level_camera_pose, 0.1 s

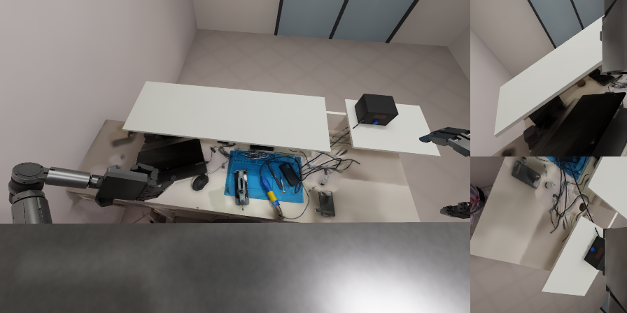R 590 494 175, 17 98 11, -48 19 -86, 162, tips -100 4 163, -213 -171 119, -192 -197 119, -51 -80 42, -35 -101 41. L -401 690 312, -26 32 91, 97 5 26, 168, tips -105 4 160, -204 187 112, -182 211 113, -47 84 39, -29 104 39. Base. Camera 1074, -1 88 47, 100 1 0
R648623294517598511452519414162t500500500i500500500m500500500r500500500l500500500 L400672328474532591597505526168t500500500i500500500m500500500r500500500l500500500 B500500500

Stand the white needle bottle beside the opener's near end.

R647623294517598512452519414162i501500501l500500499 Li501499501m501500501l500500499 B509505502
